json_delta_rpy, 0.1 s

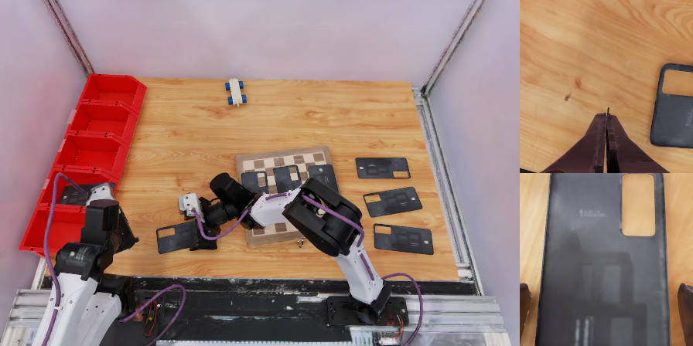R 196 161 19, -24 88 -42, 96 27 -1, 89. L 163 306 92, 62 14 -77, 37 -92 14, 1. Camera -157 -26 992, 49 0 -87, 2 -100 1

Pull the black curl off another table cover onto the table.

{"right": {"position": {"x": 0.6, "y": 1.7, "z": 3.1}, "rotation": {"roll": 0.6, "pitch": -0.2, "yaw": 0.0}, "grip": 0.99}, "left": {"position": {"x": 0.5, "y": 13.4, "z": 5.9}, "rotation": {"roll": 0.7, "pitch": 1.0, "yaw": -1.1}, "grip": 0.00}}
